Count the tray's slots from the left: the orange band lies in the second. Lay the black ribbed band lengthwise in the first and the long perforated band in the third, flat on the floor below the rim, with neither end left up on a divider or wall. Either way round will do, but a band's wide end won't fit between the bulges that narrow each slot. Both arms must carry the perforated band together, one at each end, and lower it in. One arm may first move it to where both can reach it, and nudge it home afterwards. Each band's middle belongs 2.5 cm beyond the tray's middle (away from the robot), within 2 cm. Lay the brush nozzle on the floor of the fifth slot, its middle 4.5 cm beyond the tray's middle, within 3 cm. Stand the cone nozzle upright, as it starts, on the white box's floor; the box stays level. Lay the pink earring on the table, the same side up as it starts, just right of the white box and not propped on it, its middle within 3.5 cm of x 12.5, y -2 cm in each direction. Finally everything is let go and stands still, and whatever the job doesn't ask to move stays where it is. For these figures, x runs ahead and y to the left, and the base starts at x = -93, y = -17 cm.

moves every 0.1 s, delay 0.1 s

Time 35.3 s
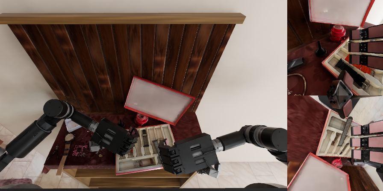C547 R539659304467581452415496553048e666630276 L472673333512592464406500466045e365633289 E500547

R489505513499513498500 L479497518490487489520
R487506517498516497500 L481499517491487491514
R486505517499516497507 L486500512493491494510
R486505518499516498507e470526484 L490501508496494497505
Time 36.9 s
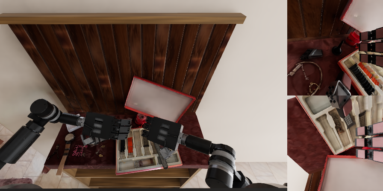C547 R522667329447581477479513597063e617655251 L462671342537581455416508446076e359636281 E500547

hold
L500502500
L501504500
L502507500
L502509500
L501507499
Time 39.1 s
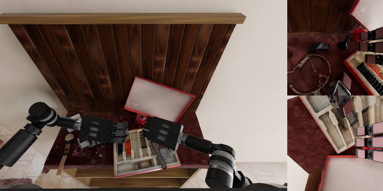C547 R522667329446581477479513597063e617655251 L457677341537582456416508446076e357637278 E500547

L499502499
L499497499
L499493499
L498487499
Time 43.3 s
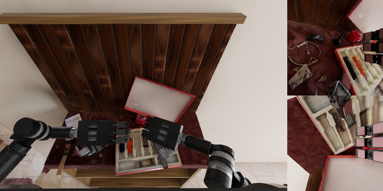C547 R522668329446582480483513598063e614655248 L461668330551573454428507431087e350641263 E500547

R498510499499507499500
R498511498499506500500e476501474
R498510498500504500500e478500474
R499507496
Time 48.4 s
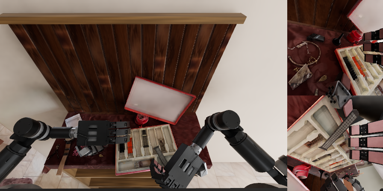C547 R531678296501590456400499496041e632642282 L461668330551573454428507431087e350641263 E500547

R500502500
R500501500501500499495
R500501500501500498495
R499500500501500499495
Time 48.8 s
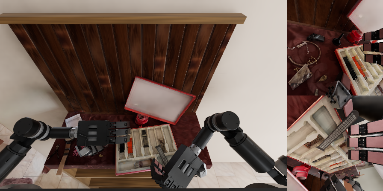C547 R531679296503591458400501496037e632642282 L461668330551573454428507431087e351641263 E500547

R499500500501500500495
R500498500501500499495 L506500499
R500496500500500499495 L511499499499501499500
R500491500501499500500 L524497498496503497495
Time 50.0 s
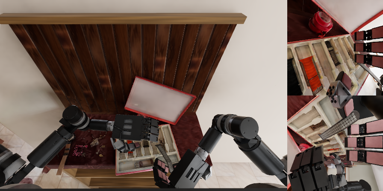C547 R530667295497599485401494484027e635640283 L509664326545554429416499446066e388640285 E500547

R500496500506498501500e505497503 L547495495495506503495
R500498500503499500500 L533496497496504503500
L522497498498502502495
L510499499500501501495
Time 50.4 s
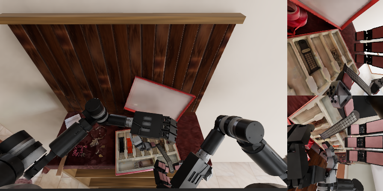C547 R530666295496599490402494482027e637640284 L524663324539551424413493451054e402635292 E500547

L502500500
hold
hold
hold
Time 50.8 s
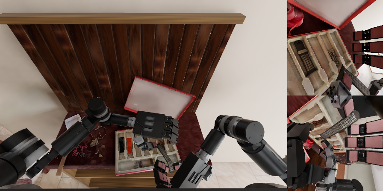C547 R530666295496599490402494482027e636640284 L524663324538552424413493452055e404634293 E500547

hold
L500499499500500503500
L500498498500500506500
L499497497501499512500
L499496496502499517500
L499498495503499516500
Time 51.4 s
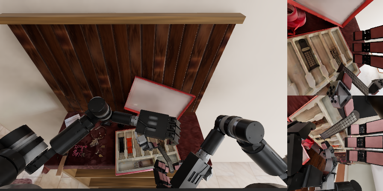C547 R530666295496599490402494482027e636640284 L524661323529557423416477451055e403630297 E500547

L499501494503499516500
L500506494502500511495
L501508495502500505495e511506492
L501509495e511512486
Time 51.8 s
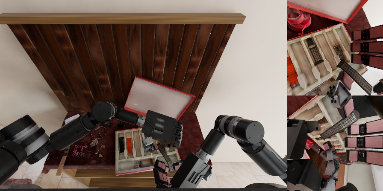C547 R530666295496599490402494482027e636640284 L523663320520563425422465449050e404627301 E500547

L503508496
L503505499500500500495
L502502500500500500495
L501501500500500500495
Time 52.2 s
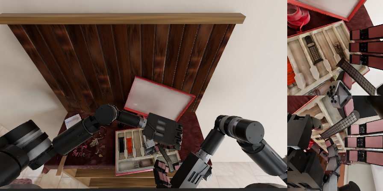C547 R530666295496599490402494482027e636640284 L524665319520563425422465449044e407629297 E500547

L501501500500500500495e507504494
L500500501500500500495e507504493
R499500501 L500500500500500500495
R493501504499501498500 L494501504501502499495
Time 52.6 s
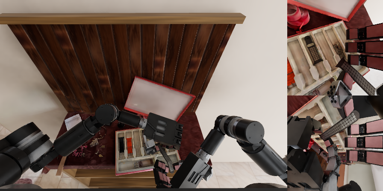C547 R530666295496599490402494482027e635639285 L525666319520564426422465449034e407630296 E500547

R487502507497502495500 L489501507502503498495
R479502511496502493500 L483502512503504496500
R473502514495503492500 L478503516504506495495
R469503515493504491500 L475504518503507495495
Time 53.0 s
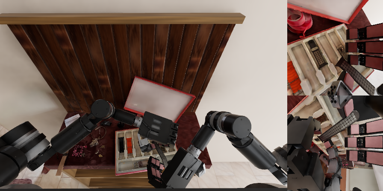C547 R522667300506598484401504486028e624636291 L518666324518567428416472453023e403629298 E500547

R467504516493504490500 L474504519504507494500
R466505516493504490500 L473505518504507494500
R466506516492505490500e448484513 L473507517504507494500
R467507516492506490500e447483508 L474508517503507493500
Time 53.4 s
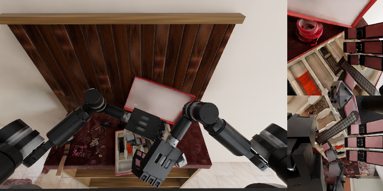C547 R509670307519594471402518493028e605629299 L506669332516570431409483462022e399627301 E500547

R466507515491506491500 L474508517503507494500
R471507514492505492500 L478508514502506495500
R475506512494504493500 L481507511502505495500
R483504508496503495500 L487505507501504496500
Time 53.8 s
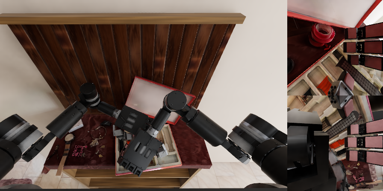C547 R496673313528587459404530498028e587621302 L496672339516572432405493470022e399623304 E500547

R489502505497502497500e476490497 L492504504500503498500
R495501502e485496496 L497502500
R497500499 L500501498
L501501497
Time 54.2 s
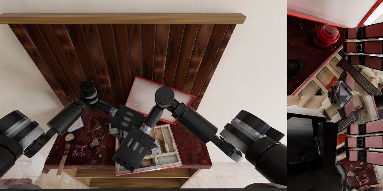C547 R493673314529585456405532499028e580618302 L494673341516572432404494471022e401621306 E500547

L501501497
L500501497
L500501497
L500501498
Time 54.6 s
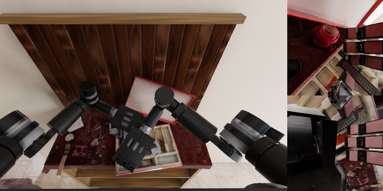C547 R493673314529585456405532499028e580618302 L495673340516572432404494472022e401621305 E500547

hold
hold
hold
R501501500 L500501500
L500502500
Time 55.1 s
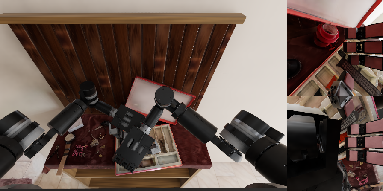C547 R493673314529585456405532499028e580618302 L495673340516572432404495472022e401621305 E500547

R501503500 L501503500
R501504500 L501503500
R501504500499500499500 L501503500500500500506
R501503500e494502495 L501504500500500499506
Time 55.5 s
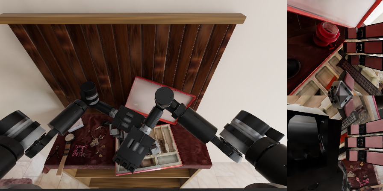C547 R494675314530585456405532499028e580618301 L495674340516572432404494472027e402621305 E500547

R501502500e496504494 L500502500500500499509
R500502499 L499500500500500500510
L499498501500500500509
L498497502500500500507
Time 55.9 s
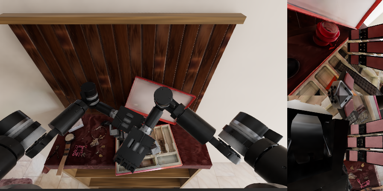C547 R494675314530584456405533498027e578618301 L495674340516572432404495472042e402621305 E500547

L497495504501500500505
L496494505501500500505
L492492507
L488491509
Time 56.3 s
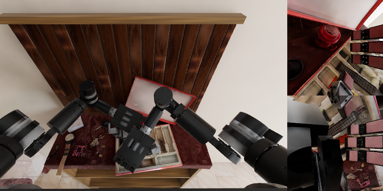C547 R494675314530584455406533498027e578618300 L493672342516572432404495472046e401620306 E500547

L487493509
Re496503495 L487494508
Re496503495 L490496505
R499499499 L493497504
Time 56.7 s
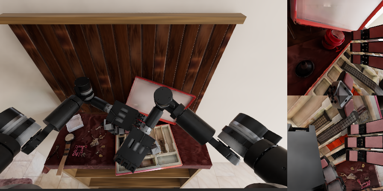C547 R494675314530584455405533498027e577618300 L487669345516572433404495472046e398619308 E500547

L497499502
L499500501
hold
hold
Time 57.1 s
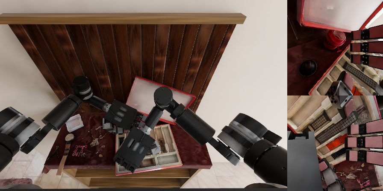C547 R494675314530584455406533498027e577618300 L487669345516572433404495472046e397618308 E500547

hold
hold
R499500501500501500500
R499500502
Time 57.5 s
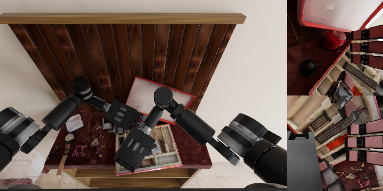C547 R494675314530584455406533499027e577619299 L487669345516572433404495472046e397618308 E500547

R499500505501502501500
R498499508502503501500
R498499510502504500500
R498499511502504500500
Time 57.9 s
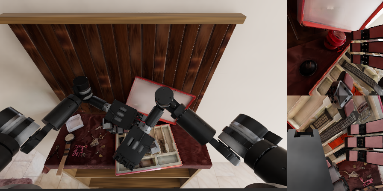C547 R493675317527586456405532503027e578619300 L487669345516572433404495472046e397618308 E500547

R498499509502503501500
R499499507502503501500
R500500505
R500500503
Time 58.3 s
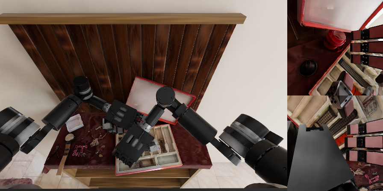C547 R493674320525587457405531508027e579619300 L487669345516572433404495472046e397618308 E500547

R500499501500501500512
R500499500500501500512
R500499500500500500508e496501497
R500499500e496500497
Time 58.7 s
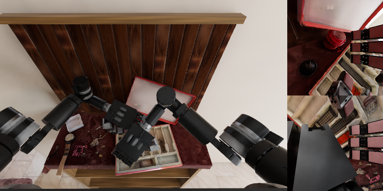C547 R493674321525587457405531508043e579620300 L487669345516572433404495472046e397618308 E500547

R500494497
R502490496
R505487492497500504500 L500499499499498498500
R508485488494500507500 L499498498498496496500
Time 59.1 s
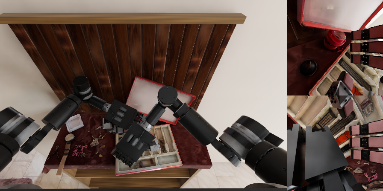C547 R494670318523587455405529507044e581622298 L487668345518572432404496471046e395621306 E500547

R515488485489501512500 L497498495495491491500
R520490483485502517500 L495496494494487487500
R529493480483503520500 L492496493494482483500
R536496478482503522500 L492495492493477481500
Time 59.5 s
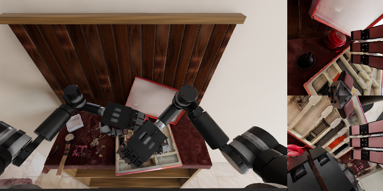C547 R502665310502579438400506505044e593632292 L486666344544561434413512453046e385633293 E500547

R545498478487504518500 L490497492494474484500
R551499479491505514500 L489498493496472487500
R556500482498505508500 L489498495497470492500
R560500486503506503500 L490499496497468496500
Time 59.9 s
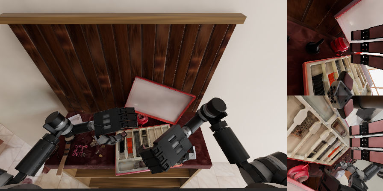C547 R523663301482568429402486511044e613644279 L481663342579546458445523420046e377649263 E500547

R562500493507506498500 L490499498498468499500
R562501500509506495500e557502480 L491500500497468501500
R554501506510505494500e551496489 L492499502495469502500
R547502510509504493500 L493499503494470502500e525503456
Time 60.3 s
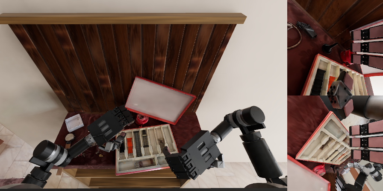C547 R548663301480578440402489517044e632647269 L477663344589546499490519402046e381655235 E500547

R532501510506503495500 L493499506494471503500
R520501508504502496500 L494500508493473502500
R509500505502501498500 L494499511493473502500e547499487
R502500502 L494500513491472501500
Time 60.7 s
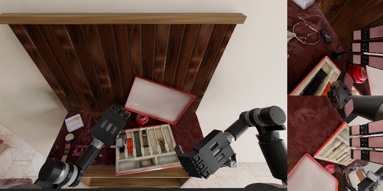C547 R558663304483582446402493519044e641645268 L472663349579552533533510406047e397654225 E500547

L495501516490471499496
L494502519490470499500
L495502518491473499500e554485525
L496500518492477499500e537488538
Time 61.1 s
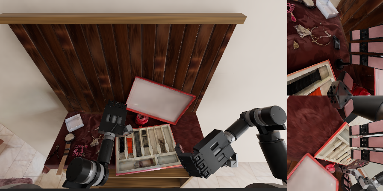C547 R558663304483582446402493519044e641645268 L468665356560558555570496429042e424649226 E500547

L497498516495485499500
L500498511497491499500
L499500505498496500500
Le496502508
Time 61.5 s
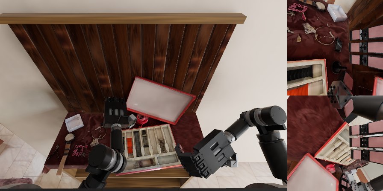C547 R558663304483582446402493519044e641645268 L467665361551561561580492441042e433646235 E500547

Le494504507
hold
hold
hold
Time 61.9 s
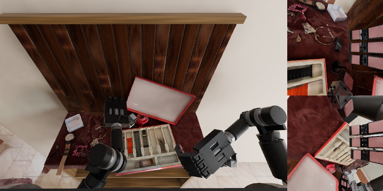C547 R558663304483582446402493519044e641645268 L467665361551561561580492441042e431646238 E500547

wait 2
L501504501
L501507503
L501511504e489505515
L502514505e486506519
L501513507
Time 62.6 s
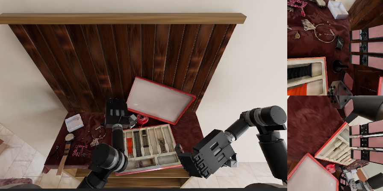C547 R558663304483582446402493519044e641645268 L468669362551561561580491441042e429647241 E500547

L500514506
L500511504500500500496
L499507504e491502514
L499504503500500500496e490503515
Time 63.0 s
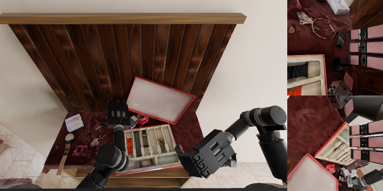C547 R558663304483582446402493519044e641645268 L468674364551561560580491441037e427648245 E500547

L499501504500500500495
L500500502500500500493
L500500501500500500493
L500500500500500500495e495501507
